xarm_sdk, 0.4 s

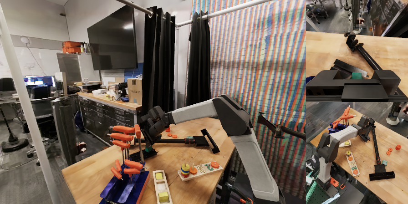R 526 33 56, 70 9 -70, 12 -99 0, 28. Camera 62 454 470, 69 -68 -24, -71 -71 -2
arm.set_servo_cartesian([526.0, 33.4, 56.4, 179.8, -45.2, 7.3])
arm.set_gripper_position(324)

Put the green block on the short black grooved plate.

arm.set_servo_cartesian([523.5, 33.0, 52.6, 179.9, -44.6, 7.6])
arm.set_gripper_position(198)
